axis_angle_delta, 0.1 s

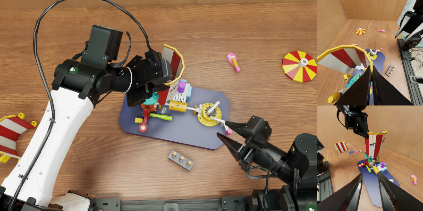R 183 -127 254, 62 72 -30, 76 -65 -1, 33. L 288 19 287, 10 -80 -59, -99 -12 0, 4. Camera 30 36 886, 33 -1 -94, -2 -100 0

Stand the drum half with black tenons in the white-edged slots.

right position: 0.0 0.0 0.0; gripper: 3.4
left position: -1.1 0.6 -2.6; rotation: -0.66 0.03 -0.75 5.3; gripper: 0.0
